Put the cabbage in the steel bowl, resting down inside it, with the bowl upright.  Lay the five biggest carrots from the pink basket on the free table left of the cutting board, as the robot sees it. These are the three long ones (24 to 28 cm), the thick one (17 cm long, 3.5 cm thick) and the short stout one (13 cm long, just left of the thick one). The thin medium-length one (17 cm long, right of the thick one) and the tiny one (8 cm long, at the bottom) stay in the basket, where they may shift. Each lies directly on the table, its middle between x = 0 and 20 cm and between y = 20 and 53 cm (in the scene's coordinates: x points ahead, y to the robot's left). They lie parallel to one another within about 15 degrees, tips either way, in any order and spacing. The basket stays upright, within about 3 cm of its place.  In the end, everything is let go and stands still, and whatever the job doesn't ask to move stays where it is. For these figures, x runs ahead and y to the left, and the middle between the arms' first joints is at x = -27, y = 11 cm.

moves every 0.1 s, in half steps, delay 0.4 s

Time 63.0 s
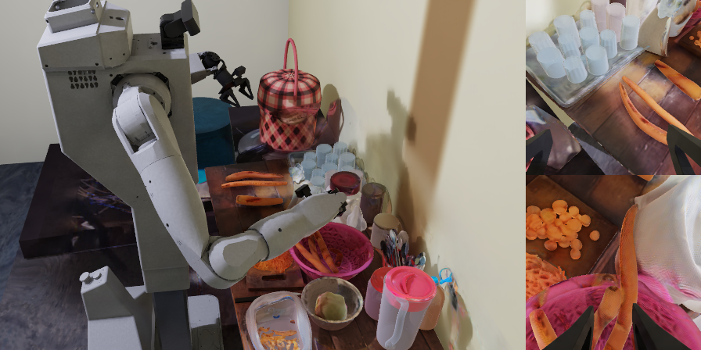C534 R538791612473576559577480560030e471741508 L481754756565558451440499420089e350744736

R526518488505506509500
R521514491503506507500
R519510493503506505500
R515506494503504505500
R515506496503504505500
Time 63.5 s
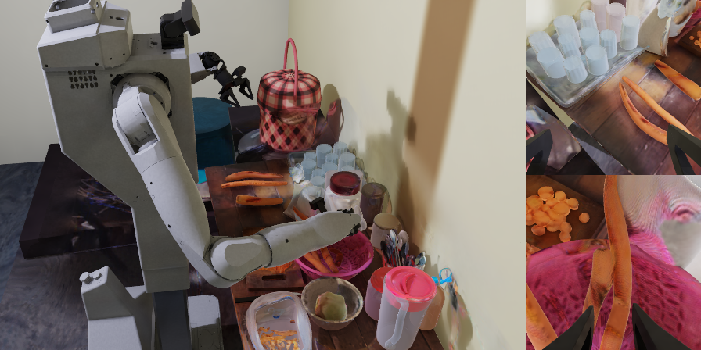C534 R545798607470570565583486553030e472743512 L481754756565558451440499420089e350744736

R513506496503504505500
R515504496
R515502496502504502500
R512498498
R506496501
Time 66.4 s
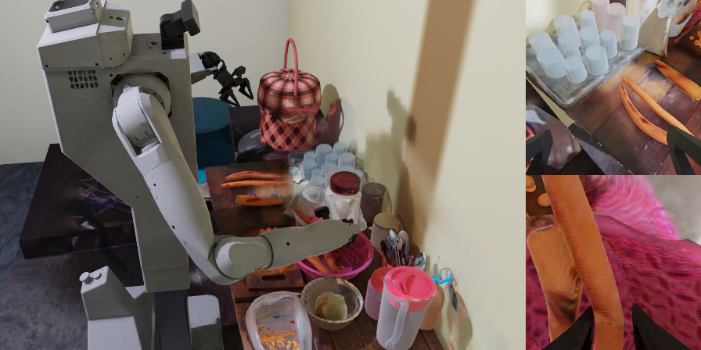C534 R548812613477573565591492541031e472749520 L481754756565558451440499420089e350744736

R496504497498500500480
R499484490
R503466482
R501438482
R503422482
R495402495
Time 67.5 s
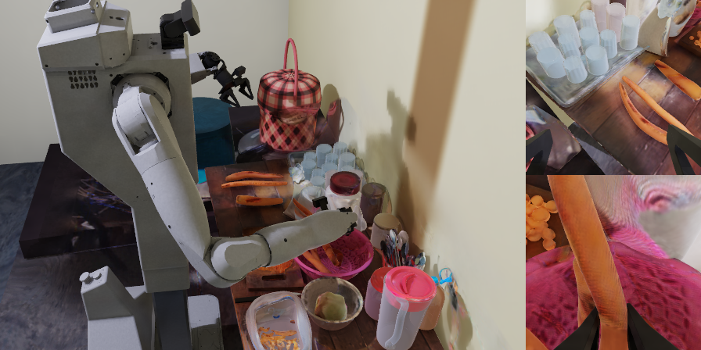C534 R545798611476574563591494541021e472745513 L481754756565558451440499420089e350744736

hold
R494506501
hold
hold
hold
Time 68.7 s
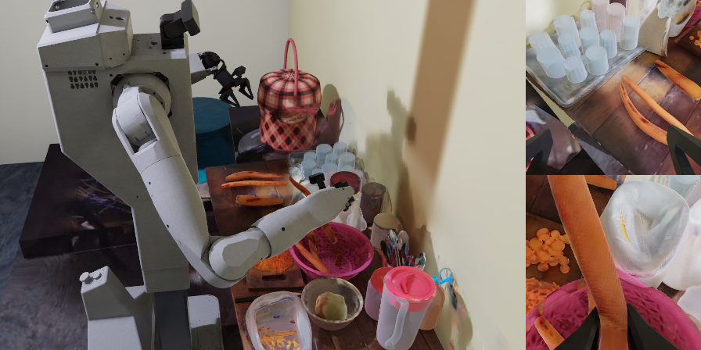C534 R542780615477574563590491543021e472742510 L481754756565558451440499420089e350744736

R437510544499490494490
R437508544501490492490
R438512542501488494490
R436512541501488494490
R437510546501488492490
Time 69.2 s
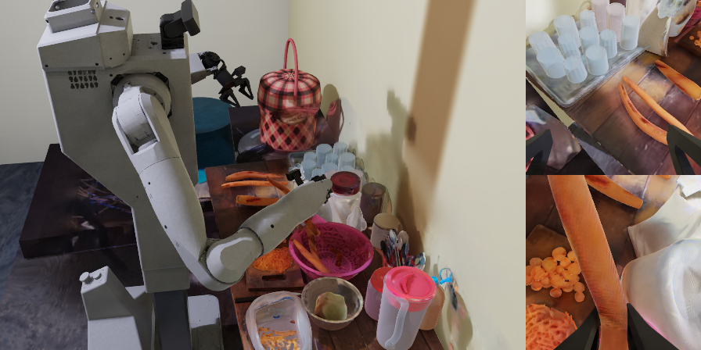C534 R526783625475576560584486552021e469745510 L481754756565558451440499420089e350744736

R437508546501488492490
R439510546501488494490
R441510548501488494490
R443510548501488492490
R442510552501486490490e493528535
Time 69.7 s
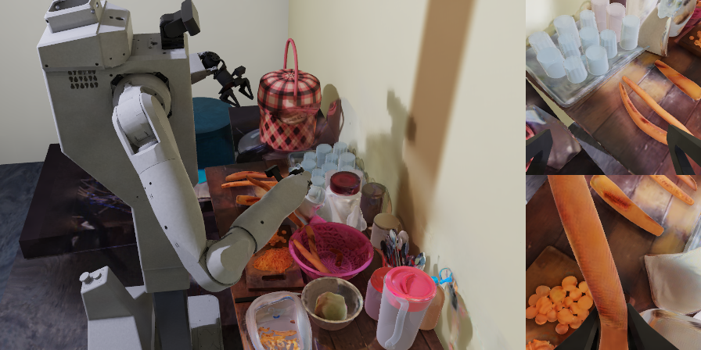C534 R511786635474578557577481560021e466748513 L481754756565558451440499420089e350744736

R444512555501484490490e494528540
R441512556501484492490
R447512559501484492490
R457512561501482490490
R461512563499482490490
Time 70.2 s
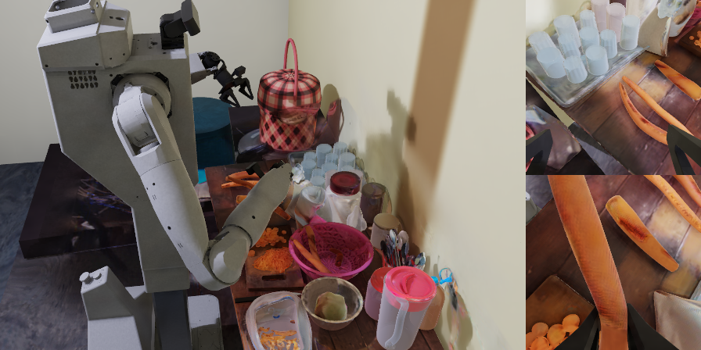C534 R497790647475580554569476569021e465753519 L481754756565558451440499420089e350744736

R474512567500482488490
R482514572502480486490
R486514573502480486490
R500514573500480486490
R516516573500480486490
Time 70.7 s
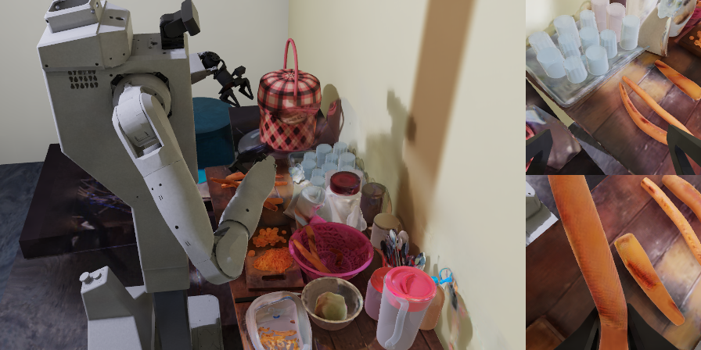C534 R484795661473583549556472578021e467759531 L481754756565558451440499420089e350744736

R526516572502480486490
R533514569502480486490
R535516566500480486490
R535516568500480486490
R535522566500478486490
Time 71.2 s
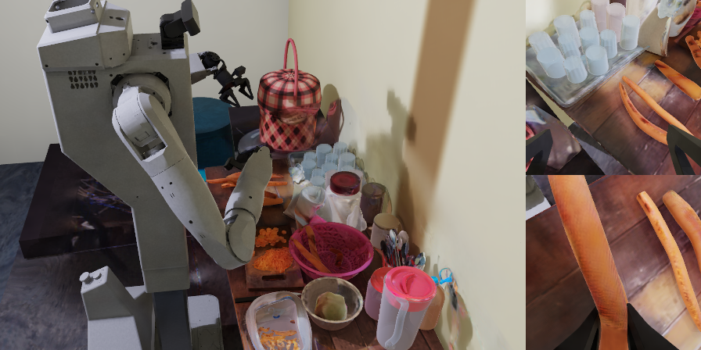C534 R483801677474586544537467587021e473761548 L481754756565558451440499420089e350744736

R534528561500478486490
R529528553500482486490e513492562
R516514533501490492490e505498537
R504520517
R501530510
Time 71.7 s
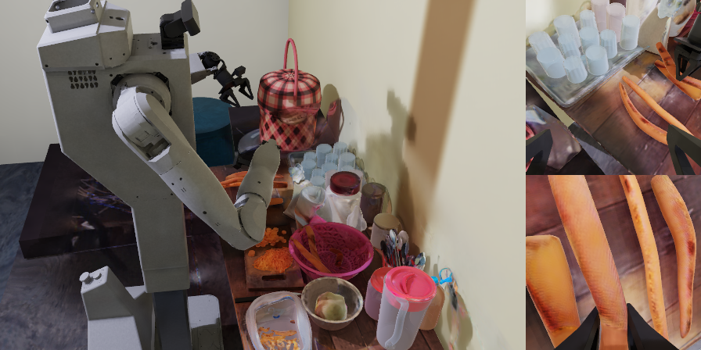C534 R491807692476589539516464592021e480759565 L481754756565558451440499420089e350744736

R503538505
R501530504
R501518508
R497514508
R497516506
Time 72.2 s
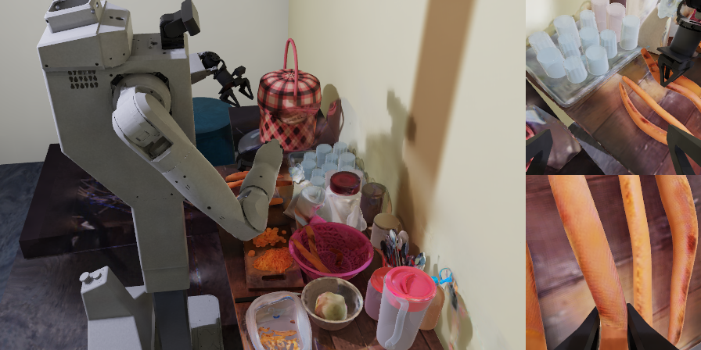C534 R496813699479590537509464593021e482758573 L481754756565558451440499420089e350744736

R497518506
R497518504
R497514506
R497510504500500500515
R496506501500500500515
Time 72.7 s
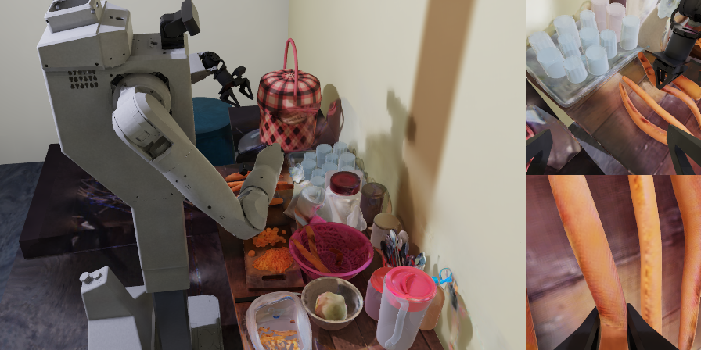C534 R497818700479590537509464593021e481759574 L481754756565558451440499420089e350744736

R496504499500500500513
R496504499
R496504499
R496504499
R496502499
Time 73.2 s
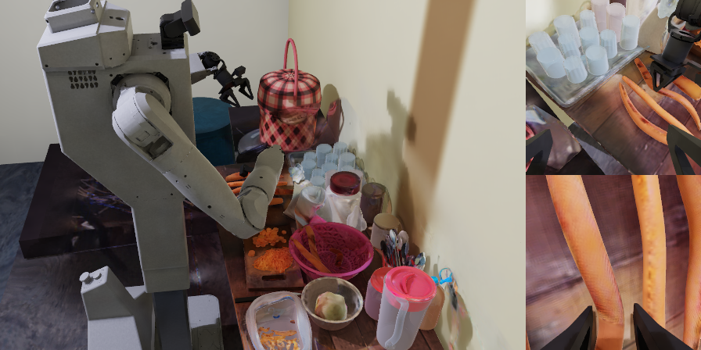C534 R497819700479590538508463593033e481759575 L481754756565558451440499420089e350744736

hold
hold
hold
hold
R511462481
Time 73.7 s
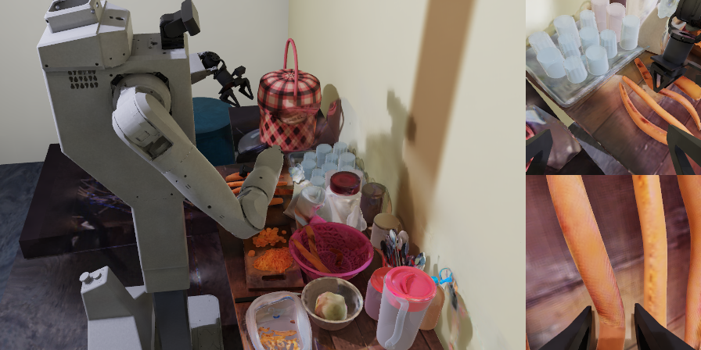C534 R496820700479590537508463593034e481759575 L481754756565558451440499420089e350744736

R521420465
R521410436501508504500
R530422413499518508500
R517442393496522512500
R507448394498522512500
R497450395498520514500
R497450395498520516500
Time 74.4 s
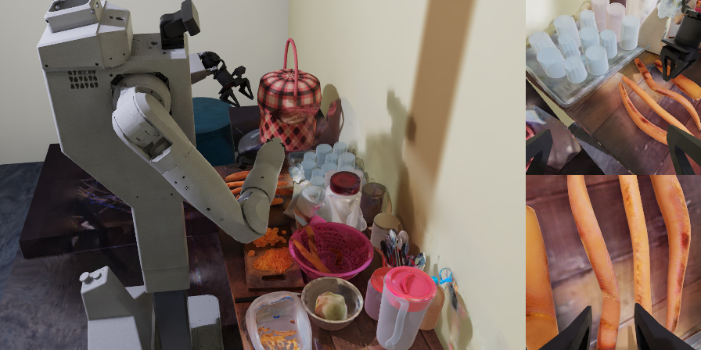C534 R497806694477589539512463592034e482757567 L481754756565558451440499420089e350744736

R507458408498520512500
R516470419499518510500
R513476425499514510500e476492438
R507488452497508506500e481498463
R508492457499508506500
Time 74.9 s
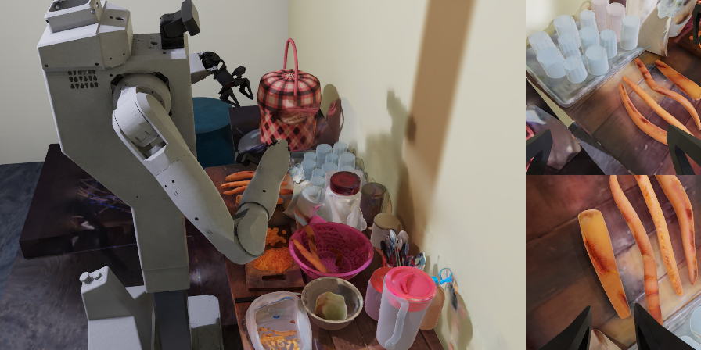C534 R499791669475587543533466588034e480755544 L481754756565558451440499420089e350744736

R516492444499512510500
R526486431499514510500
R526494447497510506500
R525500453497512508500
R527500449501514510500
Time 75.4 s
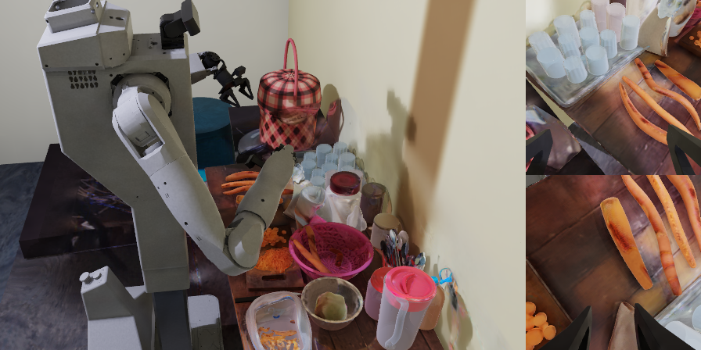C534 R502786656474585545545469584034e476753531 L481754756565558451440499420089e350744736

R533502440500516512500
R546508430496520512500
R548510434496522514500
R545510440498522514500
R547514442498522512500
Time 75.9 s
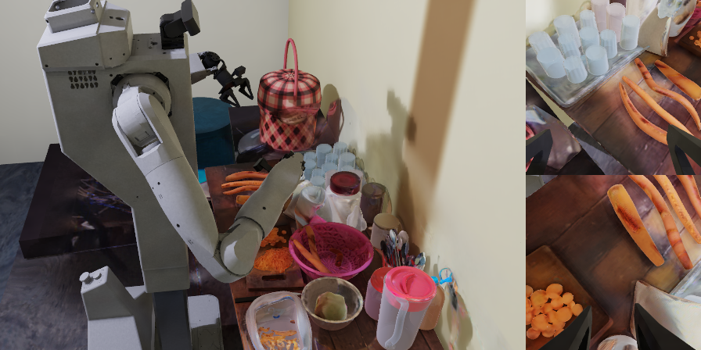C534 R508784643473583548556473578034e473750522 L481754756565558451440499420089e350744736

R549518442498520512500
R551518443498520514500
R531510464499512508500
R533512466499512506500
R542514462501514510500
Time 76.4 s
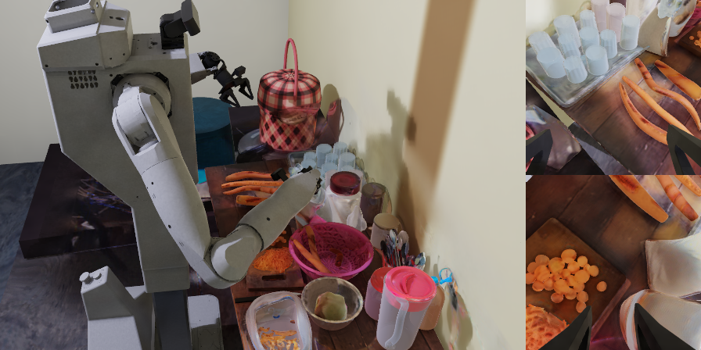C534 R520786628473581552572481567034e470746513 L481754756565558451440499420089e350744736

R549520452501516510500
R535512469499512506500e496504501
R526508475499508506500e495506503
R523510479501508506500
R525512479501508506500
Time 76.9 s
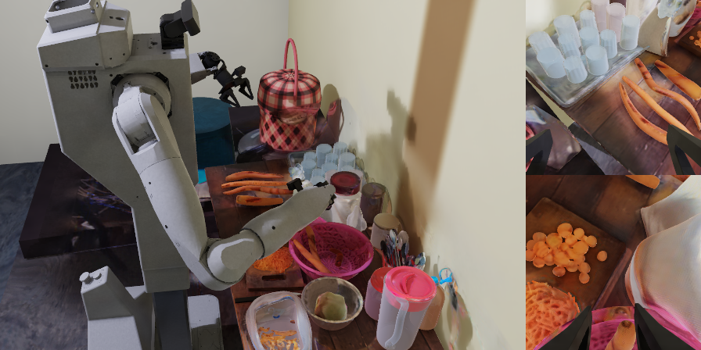C534 R530790618473579555582488557034e469745510 L481754756565558451440499420089e350744736

R521508483501506504500
R518504488500504502500
R513500492502504502500
R513498494
R513498492502502502500
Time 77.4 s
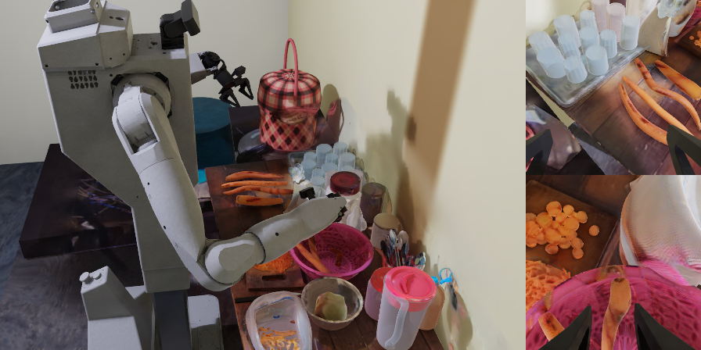C534 R537794611474578556587493549034e468745510 L481754756565558451440499420089e350744736

R513500494499502504500
R511500493499504504500
R508498497
R506494501
R504494503
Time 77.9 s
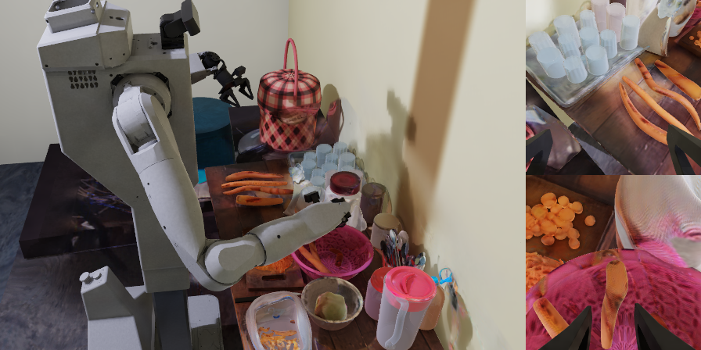C534 R540796608474578557588495547034e468745510 L481754756565558451440499420089e350744736

R504492503
R504492503
R504494503
hold
hold
hold
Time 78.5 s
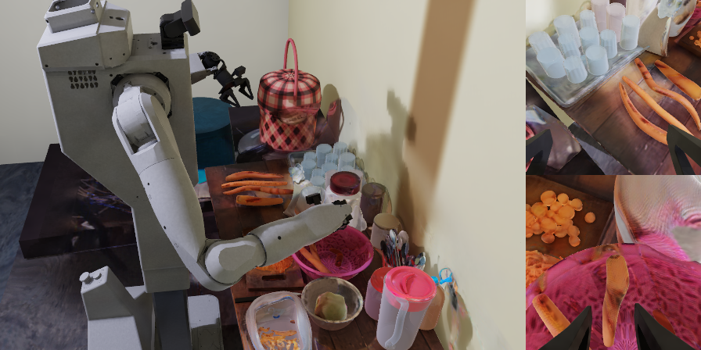C534 R540796607474578557589496546034e469745511 L481754756565558451440499420089e350744736

hold
R497516510500500498500
R493532521500502498500
R490540527500504498500
R484540528
R481538522
R488532516
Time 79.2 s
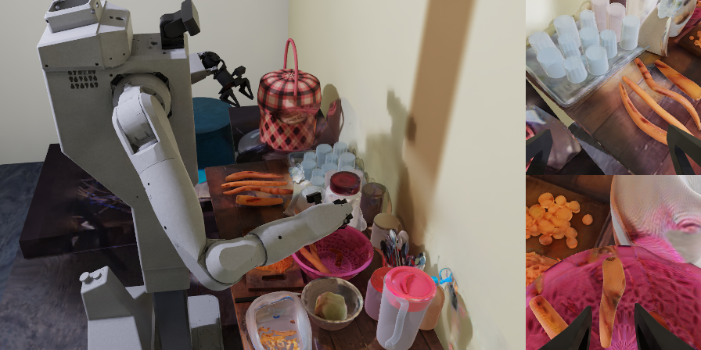C534 R541796608475578558589495545034e469745511 L481754756565558451440499420089e350744736

R492528515
R492528517
R490520511
R492514503
R496508497500500500467
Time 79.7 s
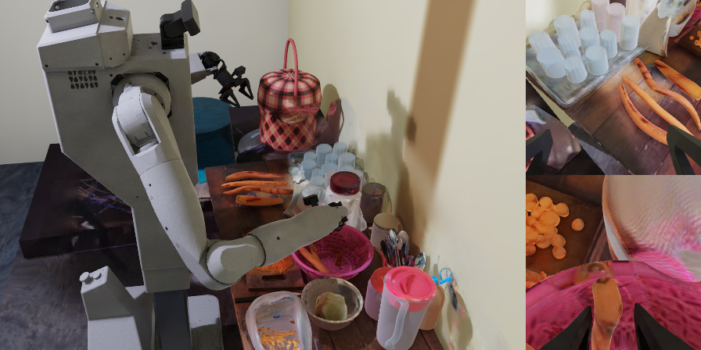C534 R540803614476578559590494544034e468749515 L481754756565558451440499420089e350744736

R498506498500502498466
R498506498498502500479
R496508497498500500479
R498506498500500500479
R496486499
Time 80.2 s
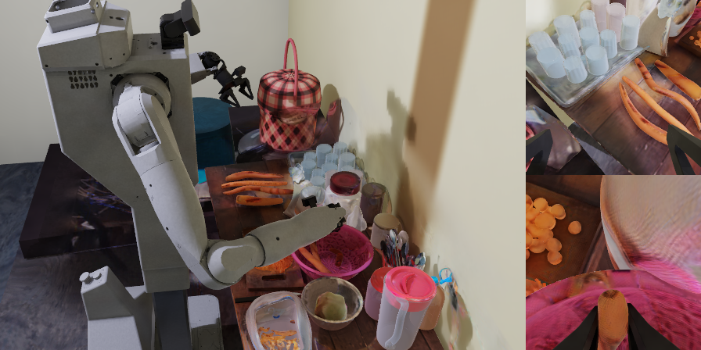C534 R539805616476577559590494544022e468750517 L481754756565558451440499420089e350744736

R496468499
R495452503
R498446502
R495426503
R491410507
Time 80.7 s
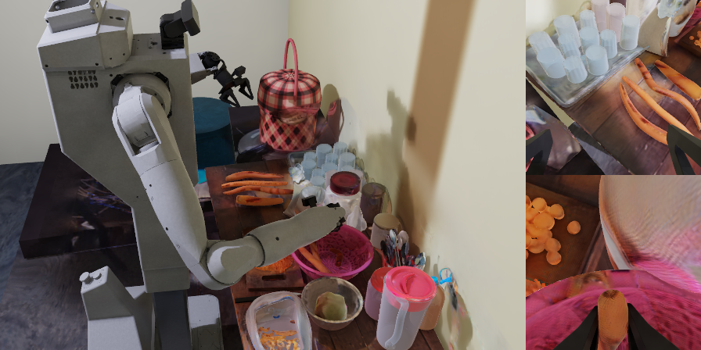C534 R538805617477578559590494543022e468750516 L481754756565558451440499420089e350744736

R492398511
R494398511
R497436506
R500474500
R503496496
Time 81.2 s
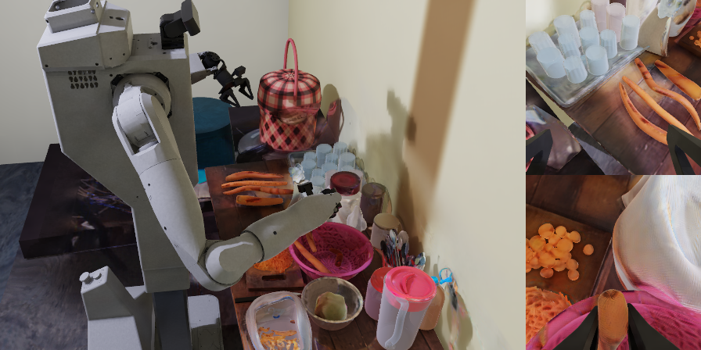C534 R534791618476578558590495543022e468747513 L481754756565558451440499420089e350744736

R501496496
R500496498
R500496498
hold
hold
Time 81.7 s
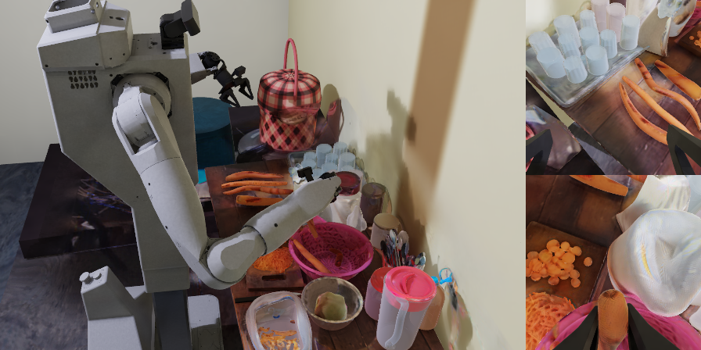C534 R534779620477578559590494543022e470745512 L481754756565558451440499420089e350744736

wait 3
R479506519495486489490
R456514538493474481490
R461510535496480485490
R466502542498480486490
R464508543495474479490
R469506536496480485490
R464506541498480486490
R461512545495474479490
R468508538496480485490
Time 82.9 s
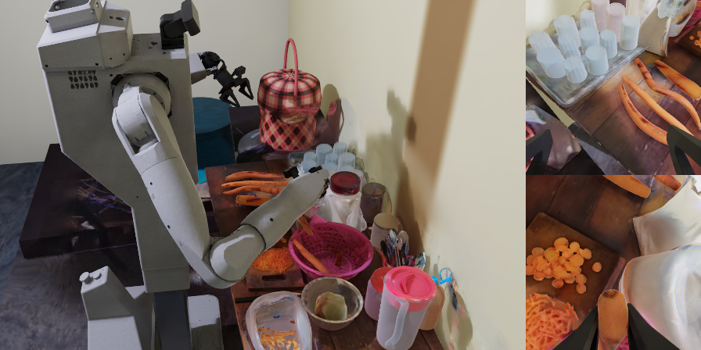C534 R526784625478584550581487558022e471745513 L481754756565558451440499420089e350744736

R463508545496478485490
R461514545493472479490
R471506534496480485490
R468506540500480486490
R466514542495474479490
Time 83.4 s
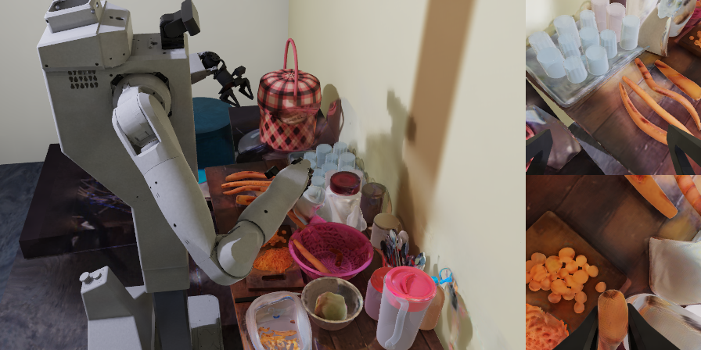C534 R516788634480589541566481572022e473747518 L481754756565558451440499420089e350744736

R453524550491468477490
R445520561495466477490
R470504542500478486490
R475508537498480486490
R472518540493474479490
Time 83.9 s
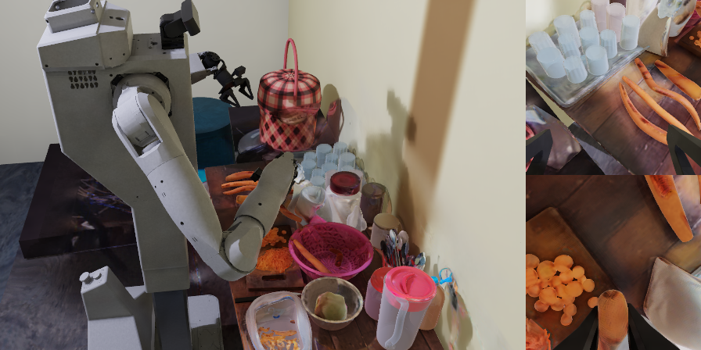C534 R507793642487594531546478586022e476749523 L481754756565558451440499420089e350744736

R471516530494480485490
R463510545500480486490
R465516546497474479490
R469516534496480487490
R468512544496478487490
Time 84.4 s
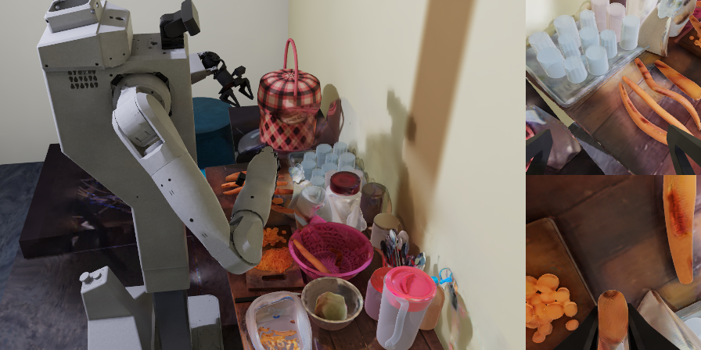C534 R498799651496597524523478595022e479751532 L481754756565558451440499420089e350744736

R471516546495474479490
R475516533496480485490
R473520535498478486490
R477530533495474479490
R479528523494480487490
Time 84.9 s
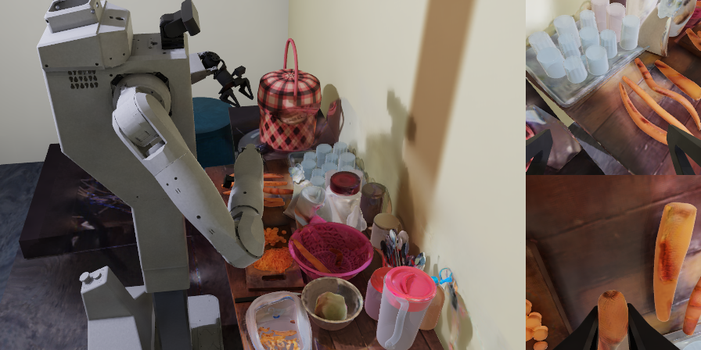C534 R490804659505598519502481598022e480754540 L481754756565558451440499420089e350744736

R489520523501492496490
R501520518
R499530510
R495528507
R491524507
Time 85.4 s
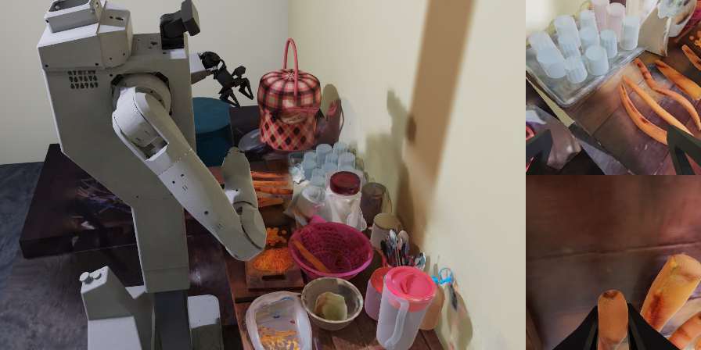C534 R482811665513598516483487598022e481756548 L481754756565558451440499420089e350744736

R491518509
R495514509
R497514508
R495514507e481514505
R495514507e479516505
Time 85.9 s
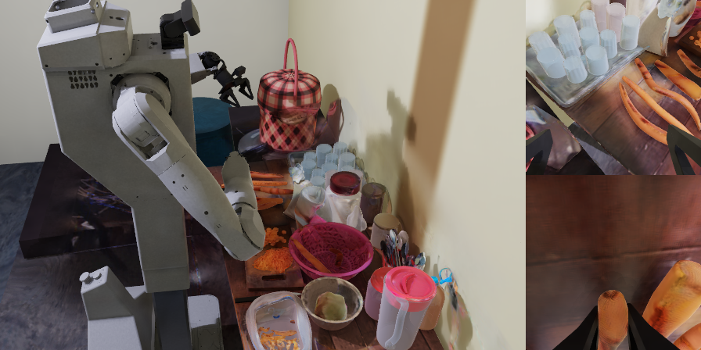C534 R483817666514598516483486598022e480757549 L481754756565558451440499420089e350744736

R491510507
R495502507500498498516
R499498508500498498516
R499496508502498498514
R499498506
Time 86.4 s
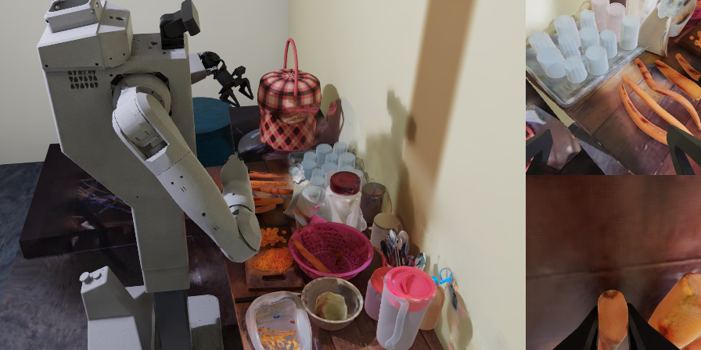C534 R482821666514598516483487598022e477759550 L481754756565558451440499420089e350744736

hold
hold
hold
hold
hold
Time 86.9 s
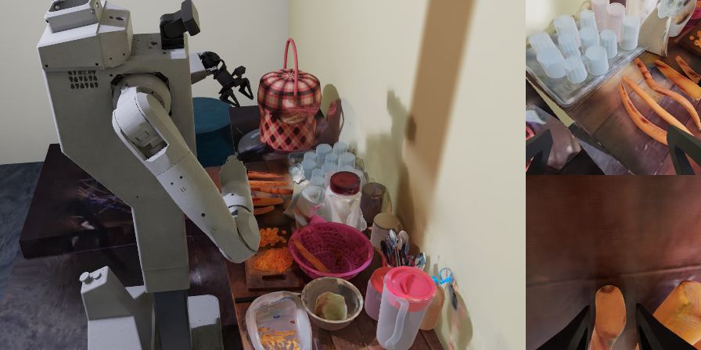C534 R482821667514598516482486597036e476760550 L481754756565558451440499420089e350744736

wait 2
R495458493
R490418484
R497400467500500500540
R516406448500502498540
R520420430498502500540
R519424424498502500521
R519422426500502500509
R519422426e534440430
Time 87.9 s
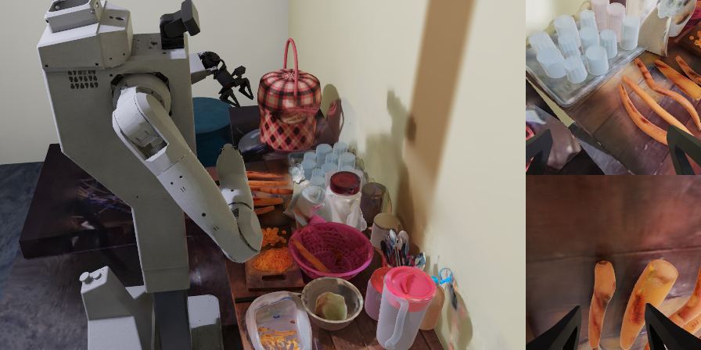C534 R479806665514597518480485597060e478757547 L481754756565558451440499420089e350744736

R513454451e529454456
R515482478
R507500495
R494504497
R496502497
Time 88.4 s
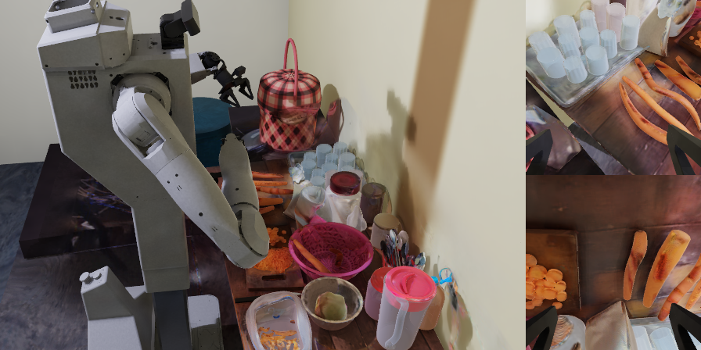C534 R482787648513598518481485597089e483748533 L481754756565558451440499420089e350744736

hold
hold
hold
hold
hold
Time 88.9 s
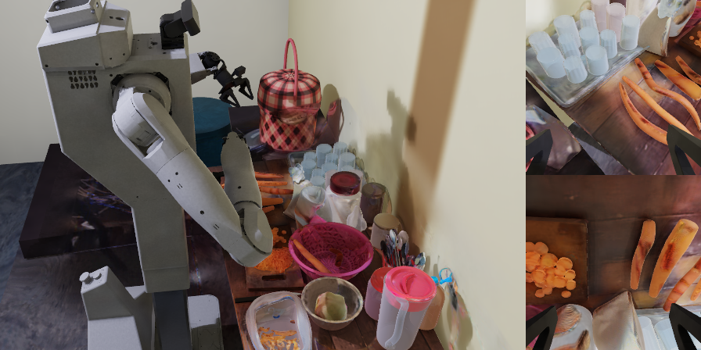C534 R484785647515597517481486597089e485745530 L481754756565558451440499420089e350744736

hold
hold
hold
hold
hold
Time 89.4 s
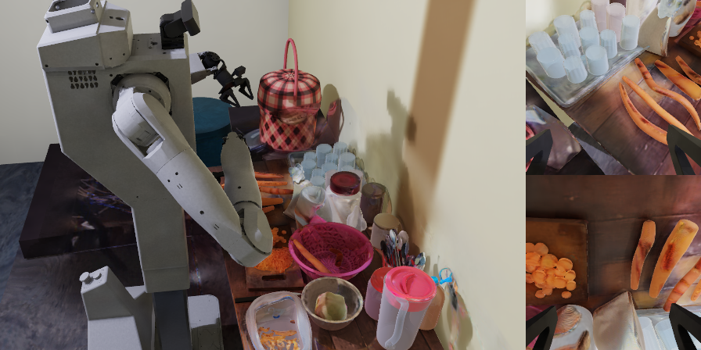C534 R484785647515597517482486597089e485745530 L481754756565558451440499420089e350744736

hold
hold
hold
hold
hold
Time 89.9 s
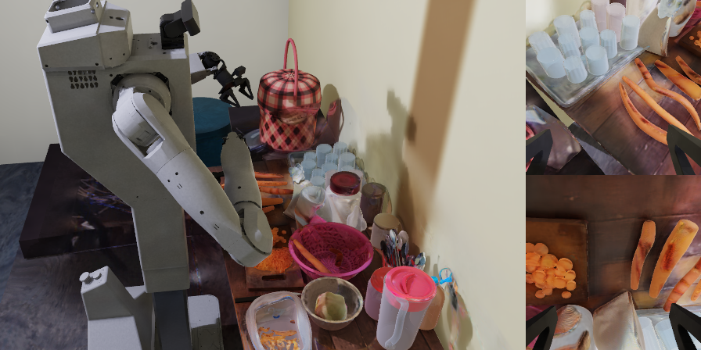C534 R484785647515597517482486597089e485745530 L481754756565558451440499420089e350744736

done
